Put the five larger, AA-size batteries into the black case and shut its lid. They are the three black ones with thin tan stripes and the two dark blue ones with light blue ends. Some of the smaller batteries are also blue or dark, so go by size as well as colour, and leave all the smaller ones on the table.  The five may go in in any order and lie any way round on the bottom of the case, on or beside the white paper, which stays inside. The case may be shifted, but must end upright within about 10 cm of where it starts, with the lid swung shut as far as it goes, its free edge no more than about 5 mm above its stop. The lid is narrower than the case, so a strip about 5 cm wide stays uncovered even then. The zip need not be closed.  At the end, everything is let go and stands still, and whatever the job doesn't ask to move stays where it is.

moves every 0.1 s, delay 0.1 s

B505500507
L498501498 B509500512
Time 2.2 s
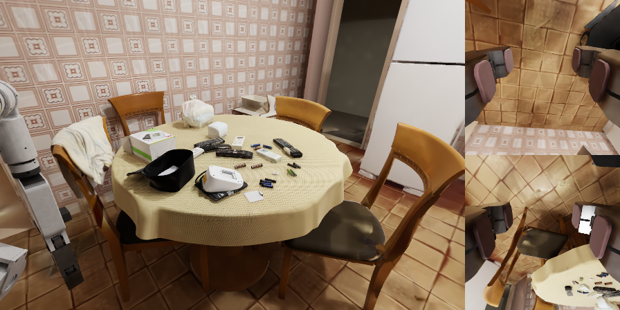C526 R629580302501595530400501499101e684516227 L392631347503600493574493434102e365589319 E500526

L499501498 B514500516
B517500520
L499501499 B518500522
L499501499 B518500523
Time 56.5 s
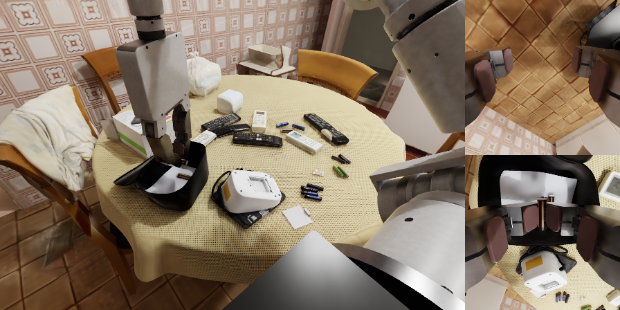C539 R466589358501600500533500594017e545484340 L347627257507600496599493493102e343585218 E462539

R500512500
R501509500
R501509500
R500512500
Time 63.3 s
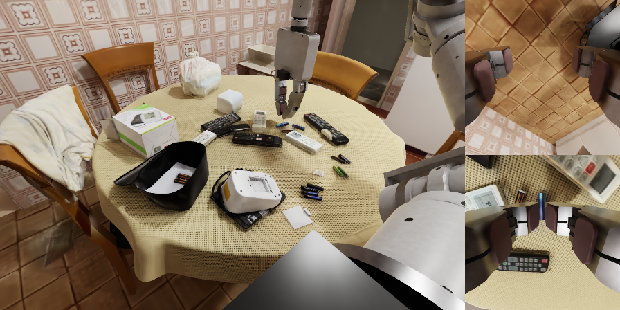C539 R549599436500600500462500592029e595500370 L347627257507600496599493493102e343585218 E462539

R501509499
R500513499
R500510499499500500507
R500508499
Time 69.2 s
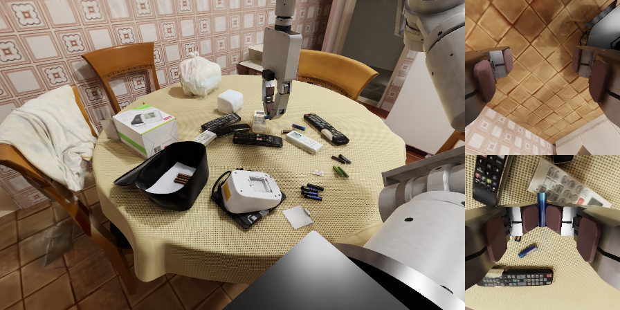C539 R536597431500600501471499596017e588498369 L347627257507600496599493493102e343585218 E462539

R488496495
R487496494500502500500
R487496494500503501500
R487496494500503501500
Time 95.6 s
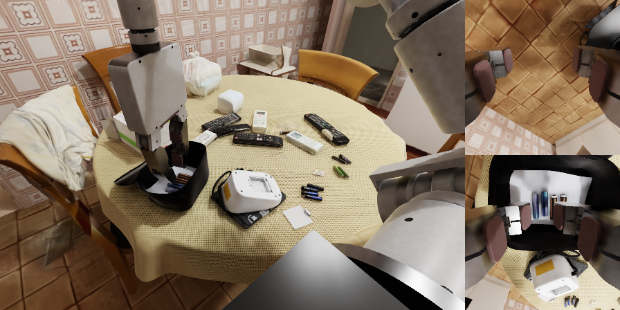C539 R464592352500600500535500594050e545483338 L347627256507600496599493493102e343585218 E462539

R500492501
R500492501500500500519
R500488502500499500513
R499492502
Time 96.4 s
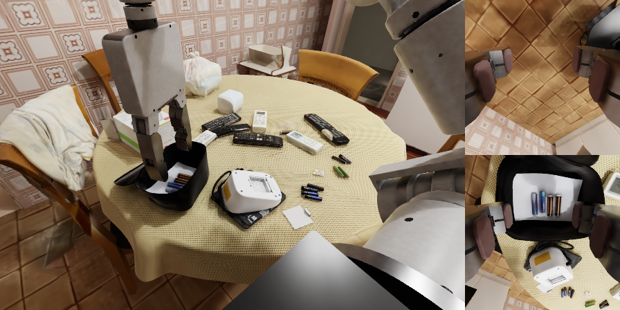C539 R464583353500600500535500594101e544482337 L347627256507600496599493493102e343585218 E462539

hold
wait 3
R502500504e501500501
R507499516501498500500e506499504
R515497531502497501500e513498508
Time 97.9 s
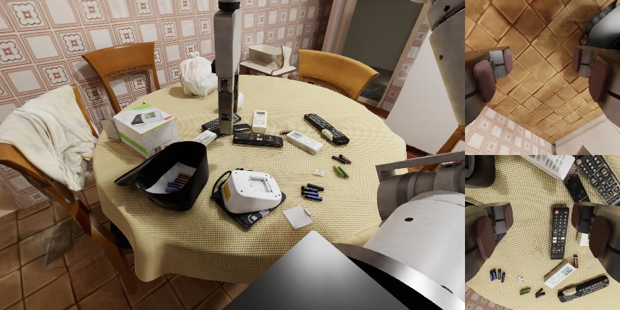C539 R498581398499600505517495598101e566482348 L347627256507600496599493493102e343585218 E462539

R577514544499494499500e543507513
R573517535498494499500e539509512
R567519527497494499500e536510510
R559518519497495500500e532510508
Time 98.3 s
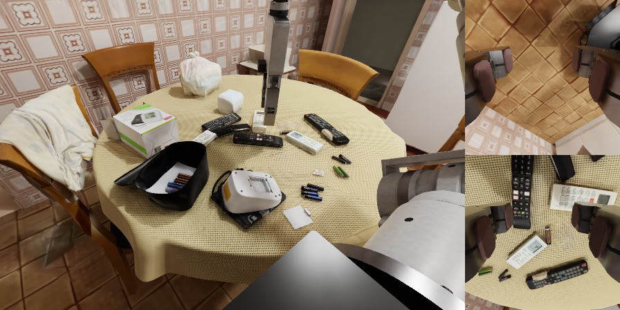C539 R533588419500600503506497600101e586485354 L347627257507600496599493493102e343585218 E462539

R549516513497496500500e527508505
R536513508498497500500e519506503
R521508504e512504501
R508503501e505501500
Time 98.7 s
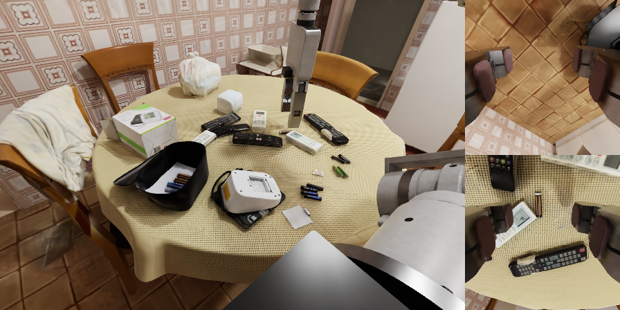C539 R551593424501600500500500600101e595488356 L347627257507600496599493493102e343585218 E462539

hold
hold
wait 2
R504501495496499500500
R507501491493499500500
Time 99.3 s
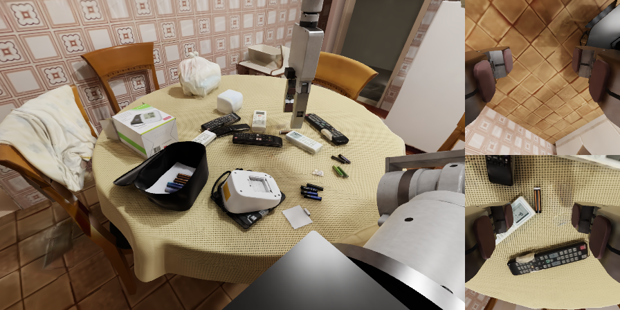C539 R553594424501600499499501600101e596488357 L347627256507600496599493493102e343585218 E462539

R508502490492499500500
R507503489492499500500
R505502494495500500500
R505502494494500500500
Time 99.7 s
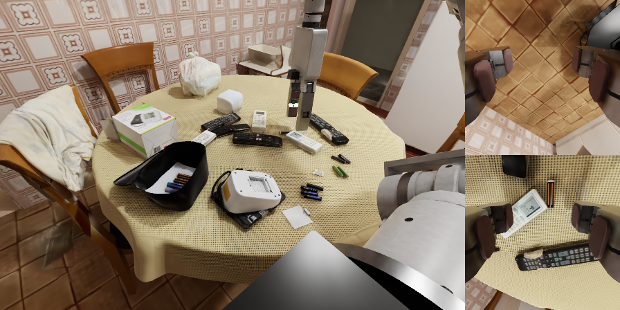C539 R556595420501599488498512599101e594492362 L347627256507600496599493493102e343585218 E462539

R507502490492499500500
R508503489492499499500
R507503489492500499500
R504502494495500500500
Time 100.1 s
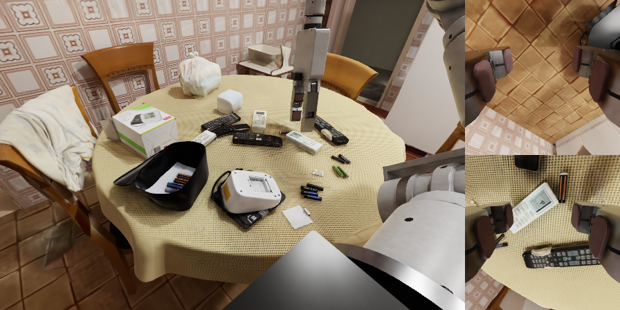C539 R559595415502597477497523597101e591496366 L347627256507600496599493493102e343585218 E462539

R504506495
R505508492
R505509490
R503510493
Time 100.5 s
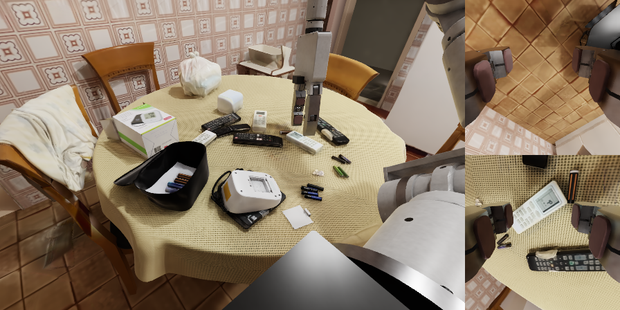C539 R560597412501597474495526597101e592497367 L347627256507600496599493493102e343585218 E462539

R501511495
R501510498
R501508499
R497504500
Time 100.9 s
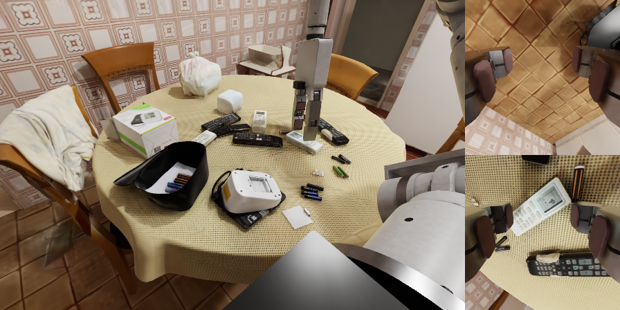C539 R560601411501597475496525597100e595496366 L347627257507600496599493493102e343585218 E462539

R493504500
R491504500
R488505500
R490502500
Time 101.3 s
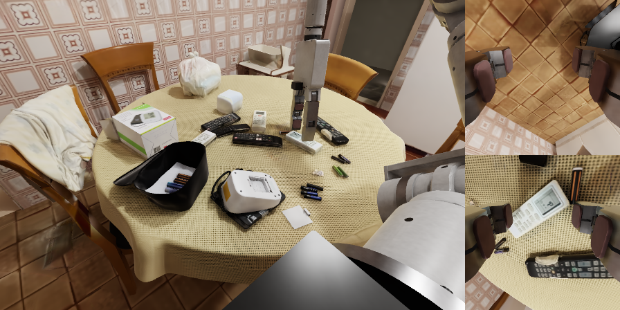C539 R559602411501597475496525597101e594497366 L347627256507600496599493493102e343585218 E462539

R491500501
R491500501
R491500501
R491500501
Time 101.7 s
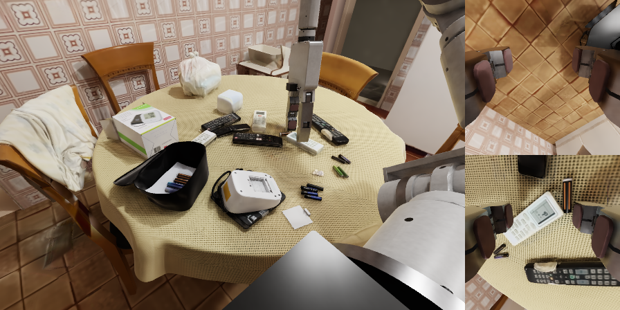C539 R555603412502597475496525597101e591497367 L347627256507600496599493493102e343585218 E462539

R491500501
R495495500
R500491500
R501488503
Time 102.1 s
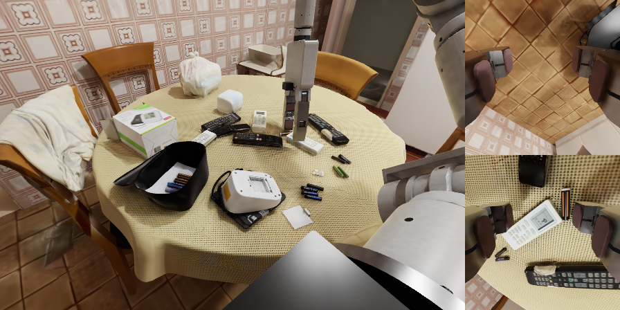C539 R552601412502597474496526597101e588498368 L347627256507600496599493493102e343585218 E462539

R500487505
R499490505
R495494506503500500500
R491497508505500500500
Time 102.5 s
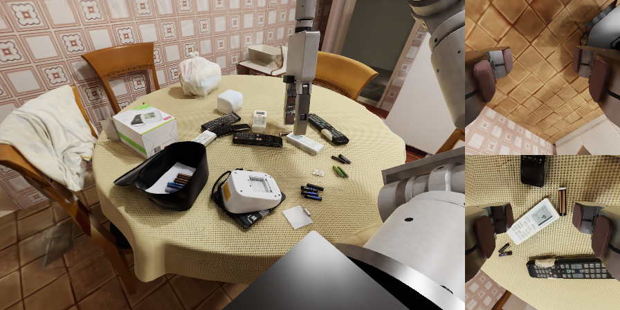C539 R552597414502597475497525597101e586497368 L347627256507600496599493493102e343585218 E462539

R491496507506500500500
R492497507506500500500
R492497505505500500500
R493497505504501500500
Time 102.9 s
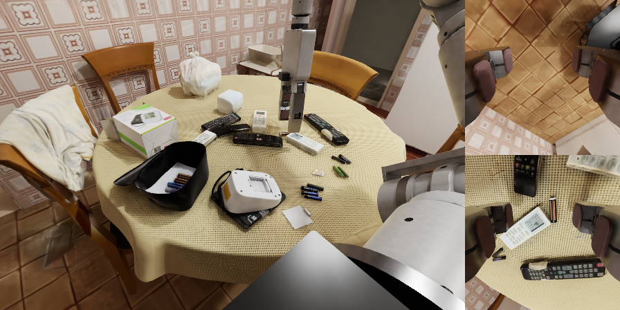C539 R548595417501599483495517598101e587494365 L347627256507600496599493493102e343585218 E462539

R495498504503501500500
R496499503503500500500
R496498503503500500500
R496498504503500500500
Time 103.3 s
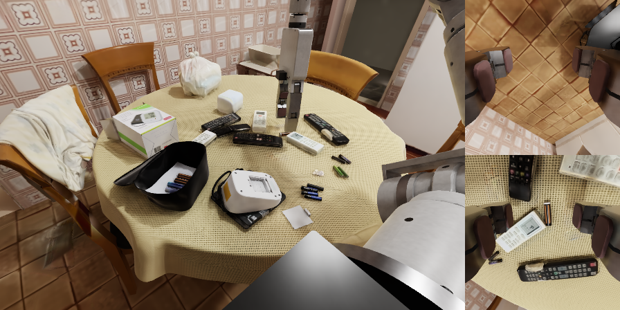C539 R546595418501599488496512599101e587492362 L347627256507600496599493493102e343585218 E462539

R496499504503501500500
R496499503503501500500
R497498502
R497498502502500500500
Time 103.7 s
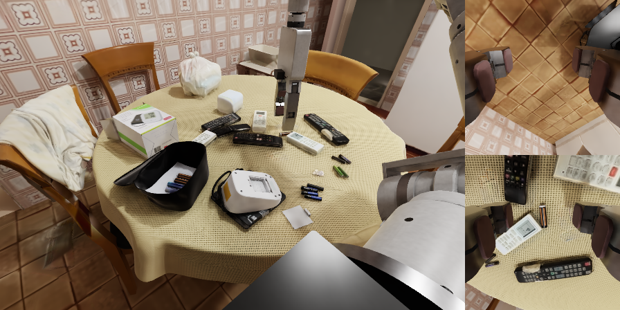C539 R544594420501600492496508600101e588490360 L347627256507600496599493493102e343585218 E462539

R497499502
R497499501502500500500
R498500502
R498499501
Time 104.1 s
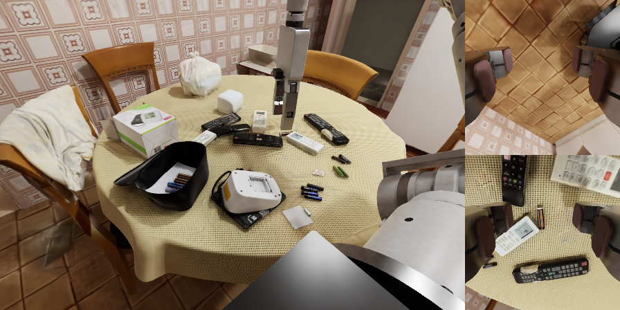C539 R543594421500600495495505600101e588489359 L347627256507600496599493493102e343585218 E462539

R498499502501501500500
R498500502
R498499501502500500500
R499499501
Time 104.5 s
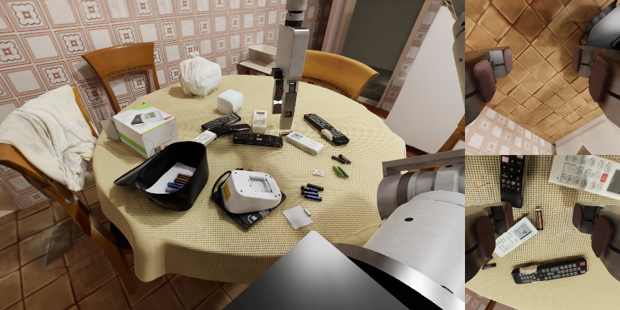C539 R542594421500600496496504600101e588489359 L347627256507600496599493493102e343585218 E462539

R499499501
R498500502501501500500
R498500501
R498499501501500500500
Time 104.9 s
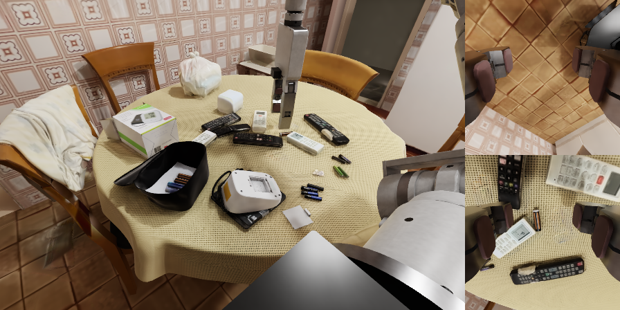C539 R542593422500600498496502600101e588488358 L347627256507600496599493493102e343585218 E462539

R498499501502500500500
hold
hold
hold
